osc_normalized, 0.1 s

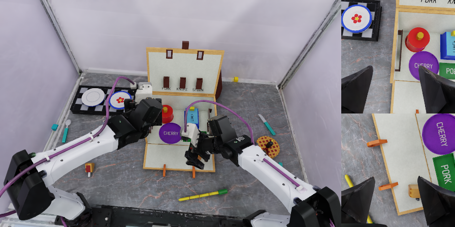R 241 -72 133, 14 73 -67, 98 -20 -1, 74. L 354 111 216, 86 9 -51, 11 -99 0, 76. Camera -83 -12 884, 55 3 -83, 8 -100 2

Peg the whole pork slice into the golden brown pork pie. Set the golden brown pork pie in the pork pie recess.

[-0.004, 0.004, 0.004, -0.043, 0.013, 0.000, -0.72, -0.035, 0.052, 0.009, -0.002, -0.003, -0.027, -0.75]
